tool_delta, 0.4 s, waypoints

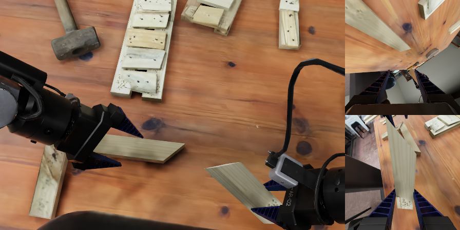R 166 728 78, -65 75 7, 38 25 89, 45. L -90 728 176, 67 73 -10, 60 -47 65, 74. Camera 863, 0 95 32, 100 0 0

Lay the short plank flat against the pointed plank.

R537488517516526543455 L473514506470478535501
